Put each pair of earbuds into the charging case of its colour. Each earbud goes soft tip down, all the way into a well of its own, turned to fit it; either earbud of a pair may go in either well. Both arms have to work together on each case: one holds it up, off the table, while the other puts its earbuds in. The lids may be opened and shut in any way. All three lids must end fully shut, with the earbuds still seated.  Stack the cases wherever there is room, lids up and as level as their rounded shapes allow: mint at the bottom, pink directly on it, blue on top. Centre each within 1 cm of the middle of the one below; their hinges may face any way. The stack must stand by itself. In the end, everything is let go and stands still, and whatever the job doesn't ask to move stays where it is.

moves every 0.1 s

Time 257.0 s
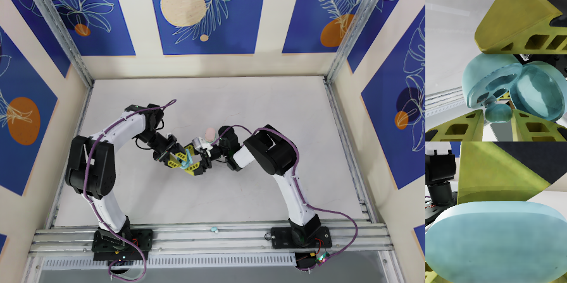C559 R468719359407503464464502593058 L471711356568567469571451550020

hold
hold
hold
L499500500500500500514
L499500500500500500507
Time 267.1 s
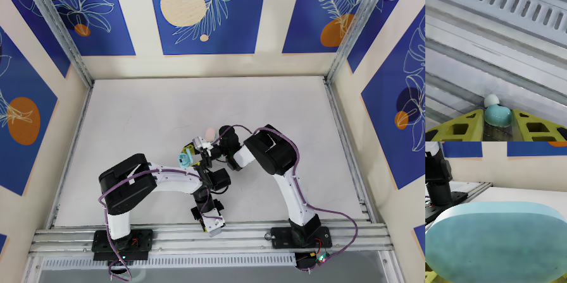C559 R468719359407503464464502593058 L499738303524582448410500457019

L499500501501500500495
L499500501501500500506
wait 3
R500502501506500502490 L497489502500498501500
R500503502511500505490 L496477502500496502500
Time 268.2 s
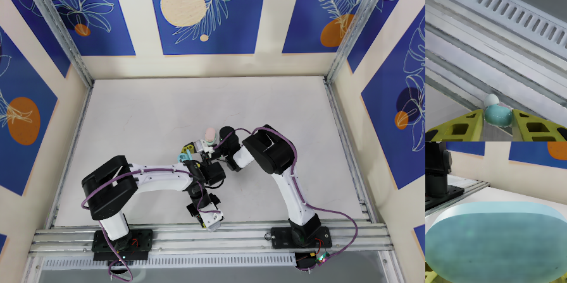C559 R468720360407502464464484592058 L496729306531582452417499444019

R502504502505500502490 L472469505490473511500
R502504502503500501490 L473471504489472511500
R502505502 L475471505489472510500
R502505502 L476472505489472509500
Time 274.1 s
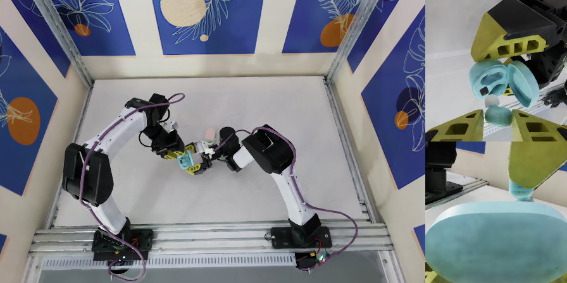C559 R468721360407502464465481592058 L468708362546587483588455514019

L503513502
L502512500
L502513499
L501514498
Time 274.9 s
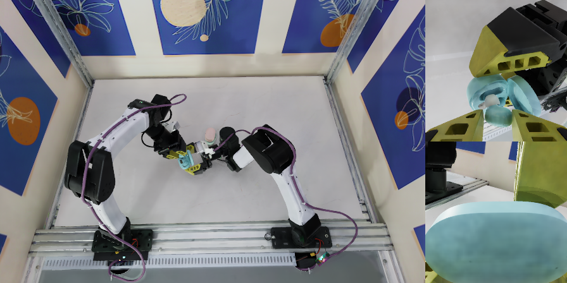C559 R468721360407502464465481592058 L469710363547587484588455515019

L499508496
L499507496
L499506496
L500503498
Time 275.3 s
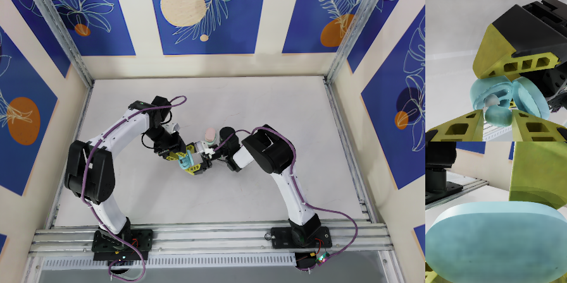C559 R468721360407502464465481592058 L469712362546587483588456515019

hold
hold
hold
hold
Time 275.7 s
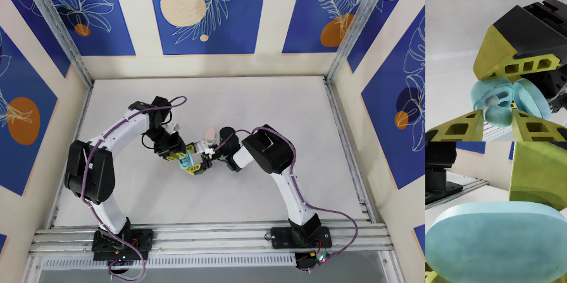C559 R468721360407502464465481592058 L469712363547587483588456515019

hold
L501500499
L502500499499500501500
L502500499
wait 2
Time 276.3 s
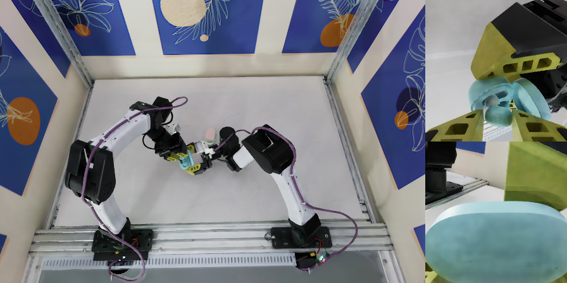C559 R468721360407502465465481592058 L469712362546587483588456516019

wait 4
L500498501
L500498501
L500498501
hold
hold
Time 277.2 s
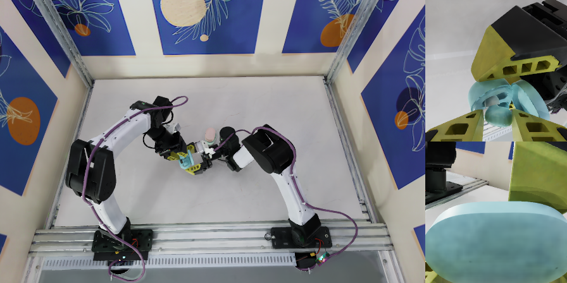C559 R468721361406502465465481592058 L469712363546587483589456516019

hold
L499500498
L499500498
L499500498
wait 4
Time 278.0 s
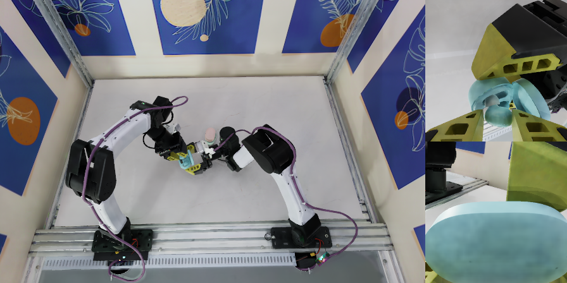C559 R468721361406502465465481592058 L469712363546587483589457516019

L500500500500500500514
L500500500500500500507
hold
L502499501
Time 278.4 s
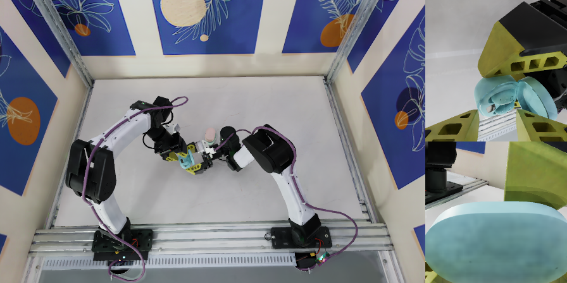C559 R469721361407502464465481592058 L469712362545588482589458516027

L502499501
L502499501
L502499501
L501497501
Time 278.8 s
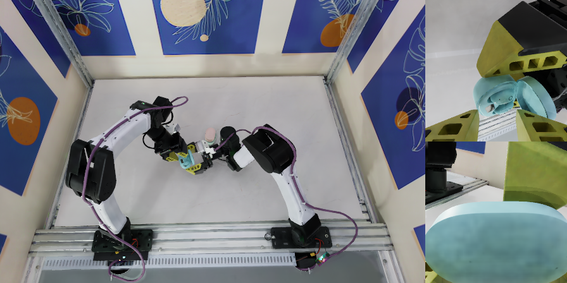C559 R469721361407502464465481592058 L469712362545588482589457516027

L500495501
L497489502502501499495
L494483503502503499495
L493480501505507500493
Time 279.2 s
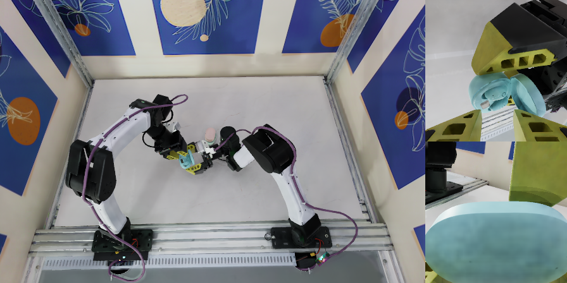C559 R469721361407502464465481592058 L469710363546587483589456514021

L493481497507512500495
L492486494510517501500
L492488492514520501500
L491487493518522502500
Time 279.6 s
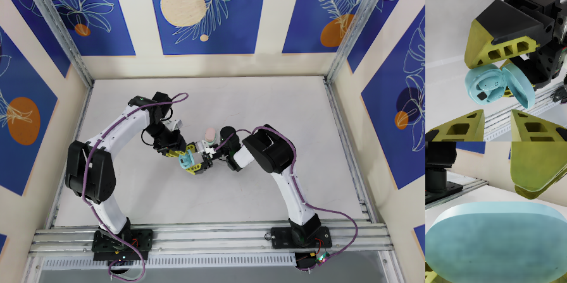C559 R469721361407502464465481592058 L469707363545588483589455499018

L489487494521522502500
L488490493522522502500
L487496493522522503500
L486499497524522503500
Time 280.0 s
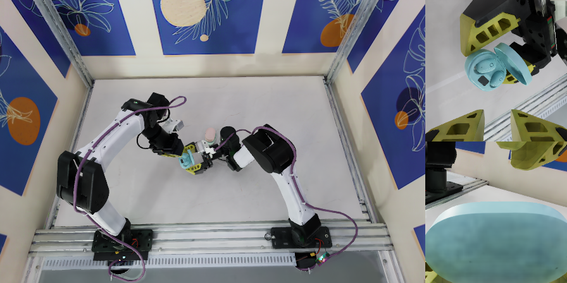C559 R469721361407502464465481592058 L467703359542590489586456475018

L487499501526521503500
L487498505528520502500
L487498507529520502500
L488499509530519502500
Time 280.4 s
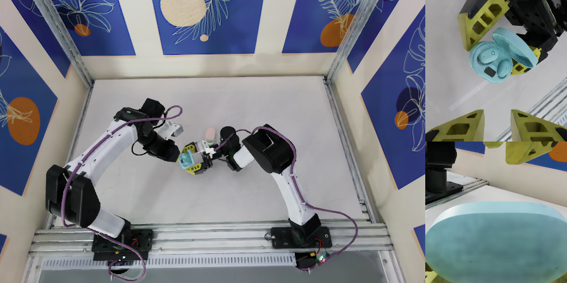C559 R468721361407502464465481592058 L464703357541591499580464452018

L487500510531519503500
L488500512531518503500
L488499514532517503500
L490499515532517503500
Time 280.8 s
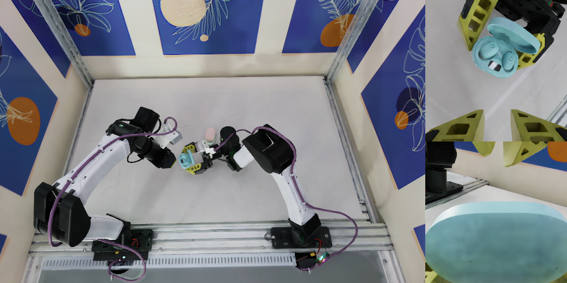C559 R468721361407502464465481592058 L461704355541590512570477432018

L492498515532517503500
L495498515532517502500
L498497515532517502500
L503496514531518501500
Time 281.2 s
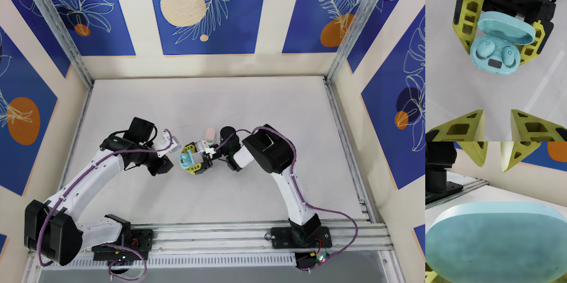C559 R468721361407502464465481592058 L460706354544587524557494418018

L508494514531518501500
L507492515525513500500
L509491514521511500500
L509490514517509499500
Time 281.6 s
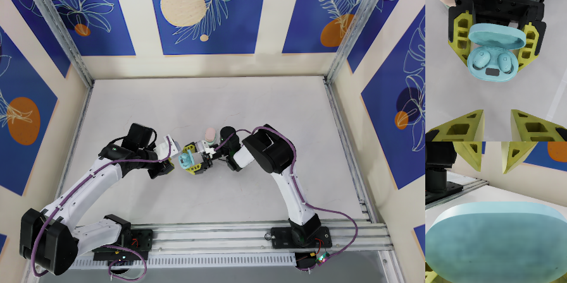C559 R468721361407502464465481592058 L462706354547583531546507411018

L510491511516509499500
L511492508514509499500
L511492507514509498500
L511492507513508498500
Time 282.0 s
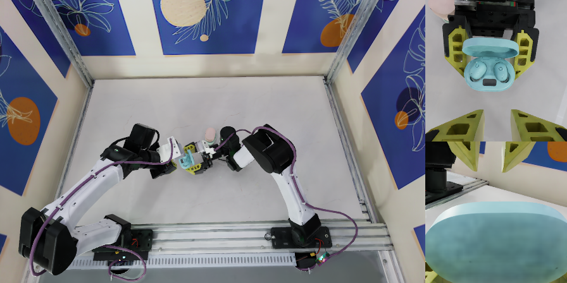C559 R468721361407502464465481592058 L465706354549581532539512409018

L508492507512506497500
L507492507511504497500
L505492508510503497500
L504492508509502497500
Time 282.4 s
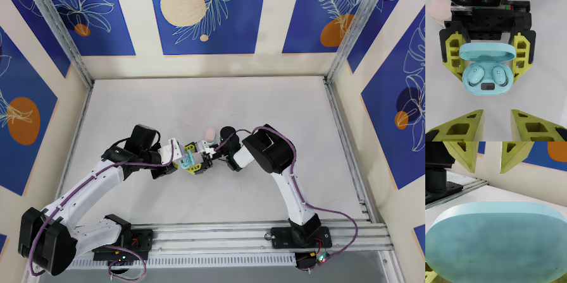C559 R468721361407502464465481592058 L465706354550580532536514408018

L504492508509502497500
L504492507508502497500
L503492507507501498500
L503493506506501498500
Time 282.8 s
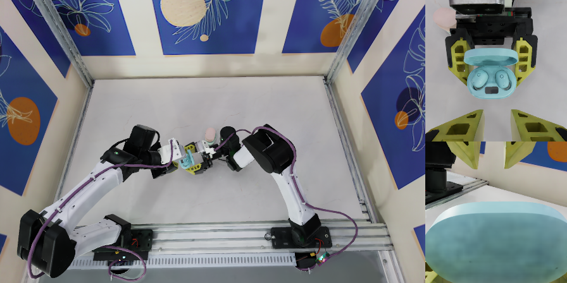C559 R468721361407502464465481592058 L466704355552578535535518408018

L502496504504500499500
L501499502
hold
hold
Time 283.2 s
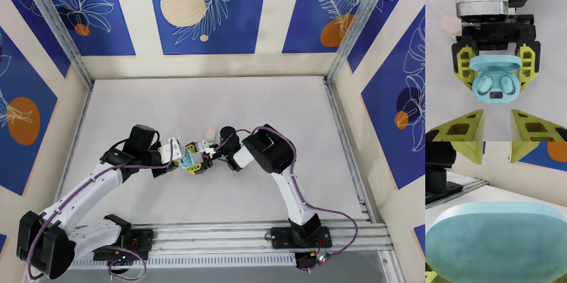C559 R468721361407502464465481592058 L467703356553576537535521409018

hold
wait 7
L498495497499508499506
L497490493498516498506
L500490489496523495500
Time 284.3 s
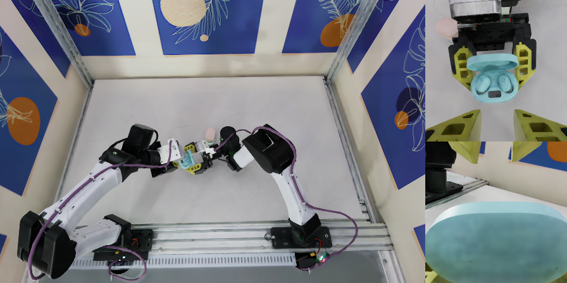C559 R468721361407502464465481592058 L466703356555576534528521407023

L503491488495526493500
L508497486493529490500
L511502485491530487500
L513505493491529485500
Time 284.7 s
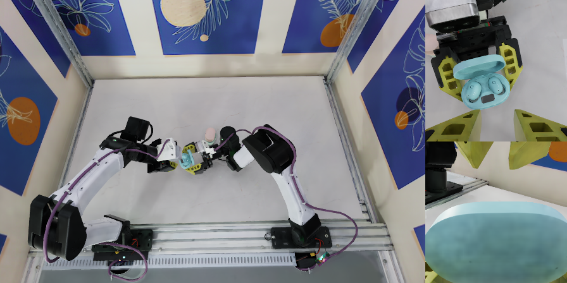C559 R468721361407502464465481592058 L467705355565574515506515401023

L514504500493528484500
L511498500496521486500
L509494502498516488500
L506492503499512491500
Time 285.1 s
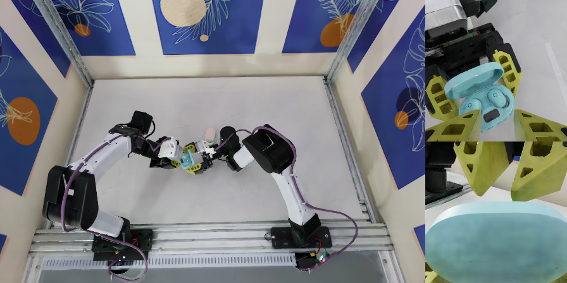C559 R468721361407502464465481592058 L470708358573569501487514402023

L505493507498510493500
L503496506497508494500
L502496503496506494500
L501496501495505495500
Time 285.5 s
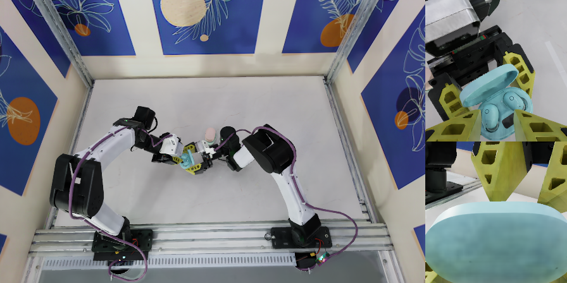C559 R468721361407502464465481592058 L471709362574567497480518404023

L501496502495504495500
L501496503495504495500
L501497502494504495500
L500496499493503495500
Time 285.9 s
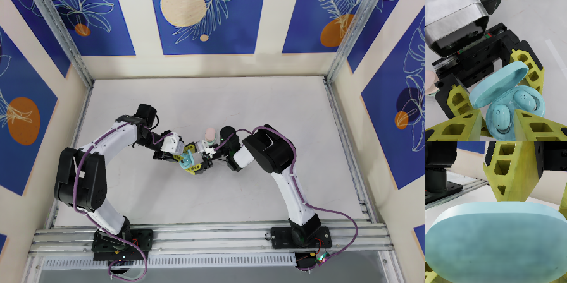C559 R468721361407502464465481592058 L472710364574567495476520405023

L499495496493502495500
L499494494493500496500
L499494494492500496500
L499493494492500496500
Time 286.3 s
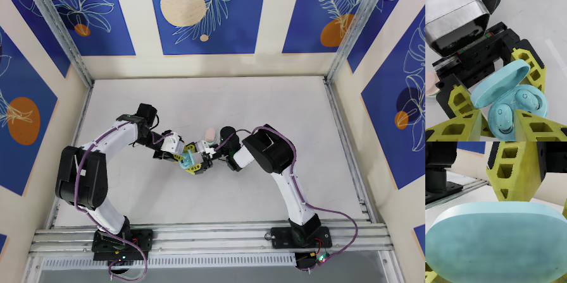C559 R468721361407502464465481592058 L472710364574567495475521405023

L499493494492500496500
L499495494493500497500
L499498494494500498500
L500499494495500499500
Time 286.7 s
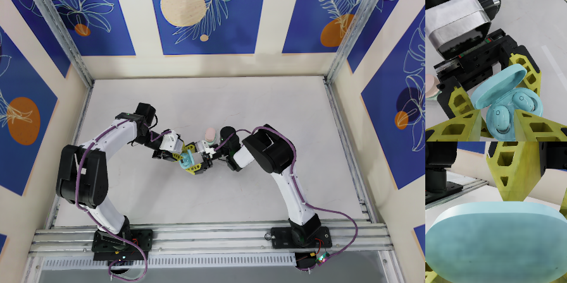C559 R468721361407502464465481592058 L472708364576564492475517405023

L500500497497500499500
hold
hold
hold
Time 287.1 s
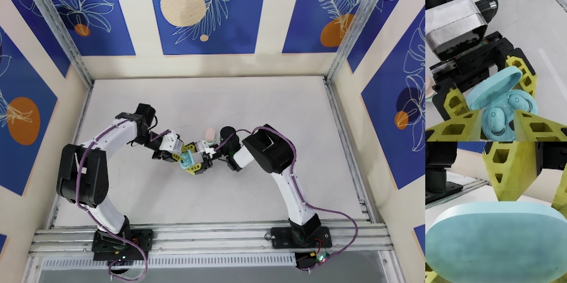C559 R468721361407502464465481592058 L472708363577563490476515404023

hold
L500503502
L501506502500499501500
L501508502
L502510503
L503512503
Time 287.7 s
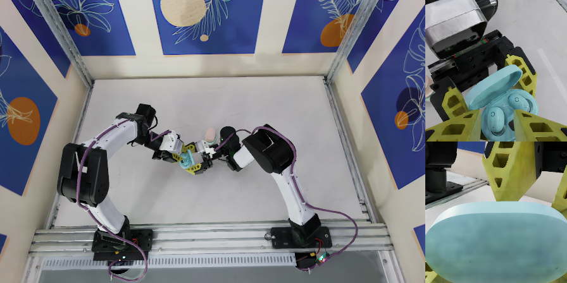C559 R468721361407502464465481592058 L472709363577563490476514404023

L503514504
L503512502
L502510501
L502509499
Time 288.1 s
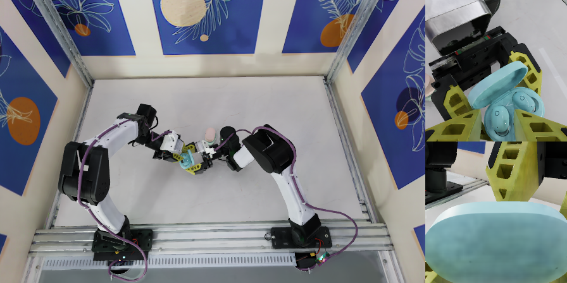C559 R468721361407502464465481592058 L472710364577563490476515404023

L502508499
L502508499
L502508499
L501507500
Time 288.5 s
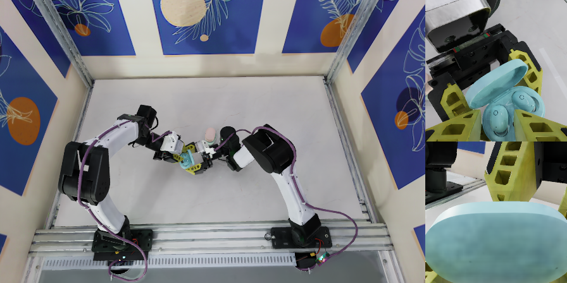C559 R468721361407502464465481592058 L472712364577563491476515404023

L500504501
L500503501
L500502500
L500502499
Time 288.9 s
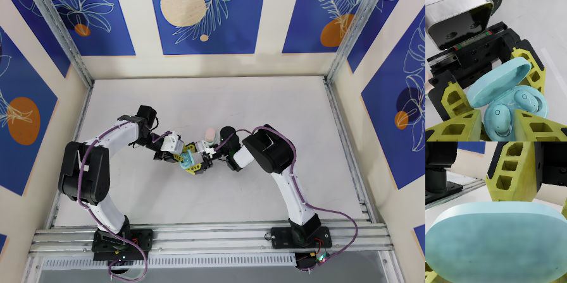C559 R468721361407502464465481592058 L472712364577563492477515404023

hold
hold
hold
hold
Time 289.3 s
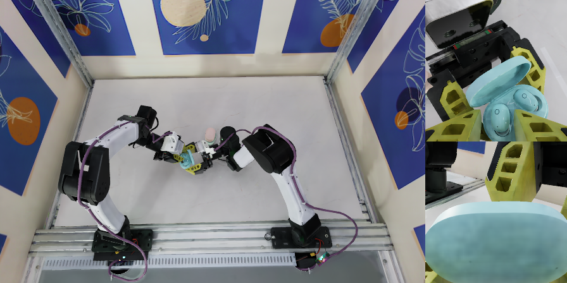C559 R468721361407502464465481592058 L472712364577563492477515404023

hold
L501500498
L502501497499501501500
L501501497
hold
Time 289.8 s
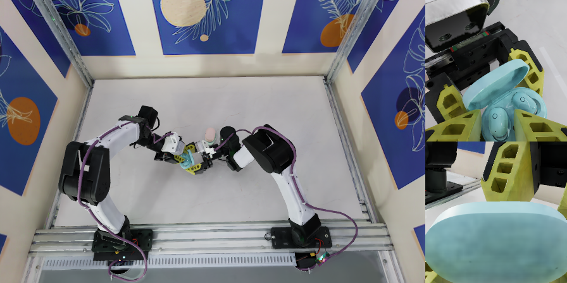C559 R468721361407502464465481592058 L473713364577564491476515404023

hold
hold
L499500499499500500495
L499500499499500500495
L499500499499500500494
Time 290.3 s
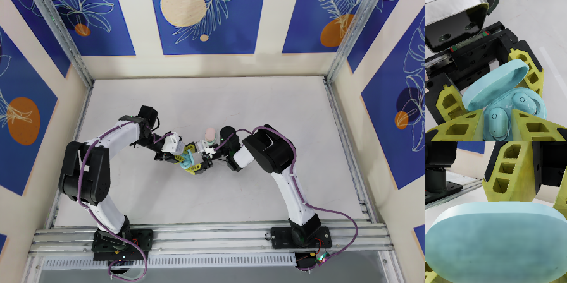C559 R468721361406502465465481592058 L473713364576564491476515404019

L499500499499500500494
L500500499499500500494
L500500499499500500494
L500500499499500500495
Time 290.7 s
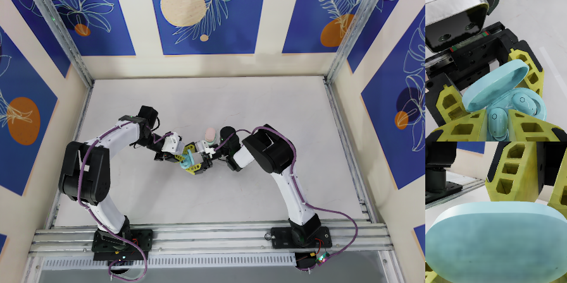C559 R468721361406502465465481592058 L473713364576564491476515404014

L500500499499500500495
L500500499499500500495
L500500499499500500507
hold
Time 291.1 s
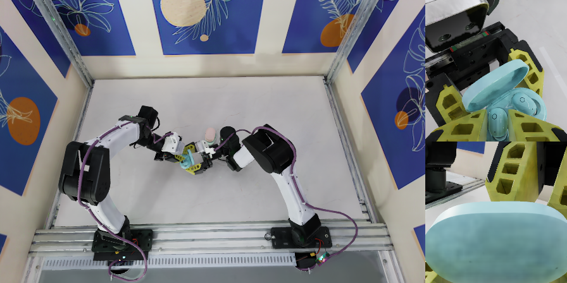C559 R468721361406502465465481592058 L473713364576564491476515404014

hold
hold
L500500500500493501500
L500499500500485501500
L500499500502480501500
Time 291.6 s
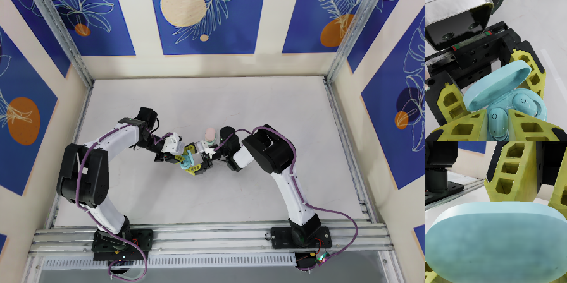C559 R468721360407502463464482591058 L472713363577564495483513402014

L500498502503477501500
R500498504 L502499506504477501500
R501499505 L502500508504478501500
R501499505501503501490 L502501508503484501500
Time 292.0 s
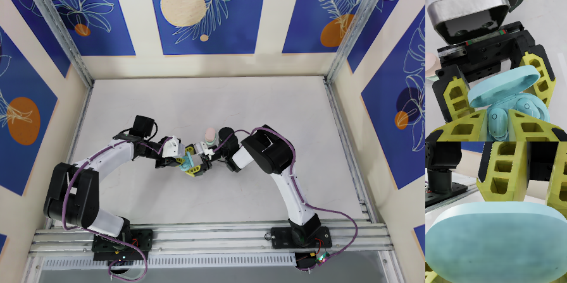C559 R468721359408502462462482591058 L472713362576564511502516401014

R501499505501503501490 L502501508502489501500
R500499504 L501501507501493500500
R499499503 L500501504501495501500
L500502502501497501500
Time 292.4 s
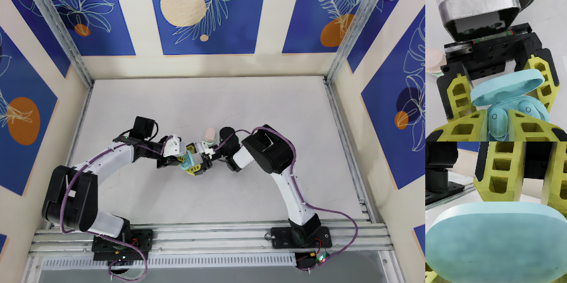C559 R468721360407502464464481592058 L473713364575564515507515401014

L500502501502497501500
hold
R500498499
R499497499
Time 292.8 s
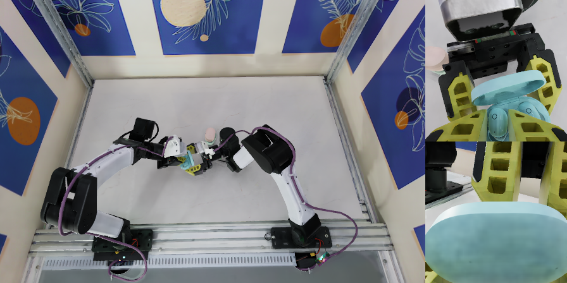C559 R468722360406502465465481592058 L473713364575564518509516402014

R499498499
R500498499
R500498499
R500498499
R500498499 L500501499500501500514
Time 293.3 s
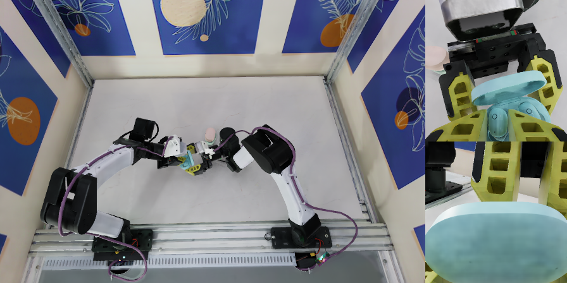C559 R468721360406502465466481592058 L473713364574564518510516402016

R500498499 L500501499500501500509
hold
R501499497
R501499498
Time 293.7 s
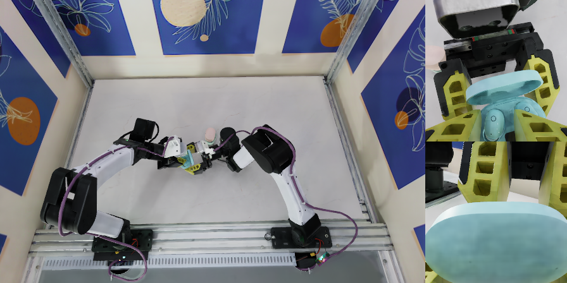C559 R468721361406502466467481592058 L473713364574564518510516402023

R501499498
hold
R500499498 L499498500
L498496500
L492487498499499500495
L487479497499497501495
L479470490498493502500
L472462487499488504500
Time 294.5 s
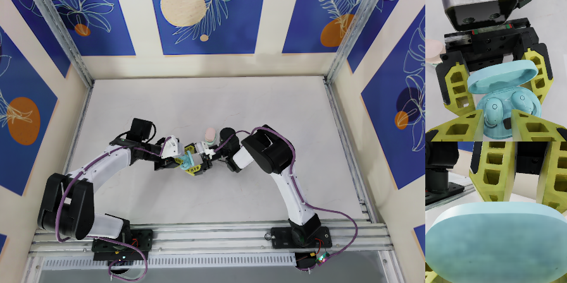C559 R468721360407501464464480591058 L469711361572567518512513402019

R500501502 L477466487502485506500
R500501502 L485475491505484508500
R499501502 L492486497504487507500
R500501502 L498495498501488506500
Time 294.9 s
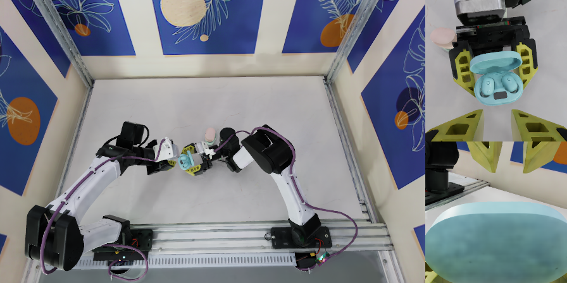C559 R468721360407501464464480591058 L465705357564572528523517404019

R500501502 L501497502500488506500
R500501502 L504494503502488505500
R500501502 L505490504503488505500
L504488506504489504500
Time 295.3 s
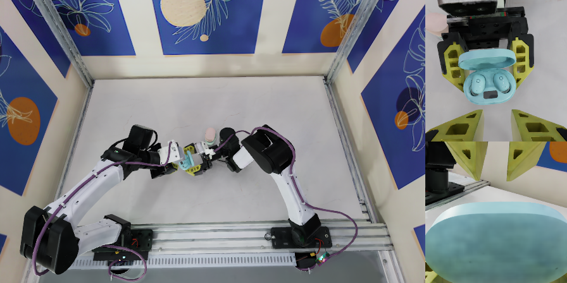C559 R468721360407501464464481591058 L466707354555578530528517405019

L502488508504491501500
L500486510505493499500
L500484510506495498500
L501483509506497497500
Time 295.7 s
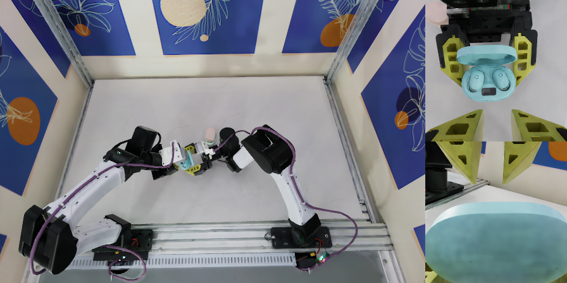C559 R468721360407502464465481592058 L466708355551580532532517407019

L502483508506498497500
L503483508506498496500
L503484508505498497500
L503487508504499497500
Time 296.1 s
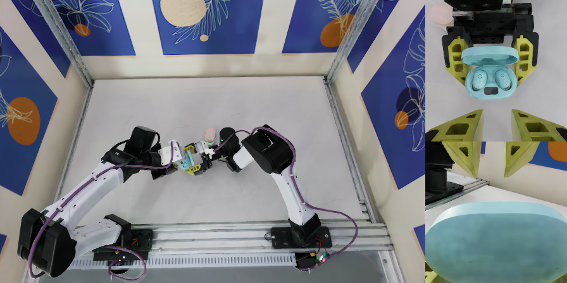C559 R468721360407502464465481592058 L466706355551579534534518408019

L504489507504500498500
L503491507504500498500
L503493506503500498500
L502494505503500499500
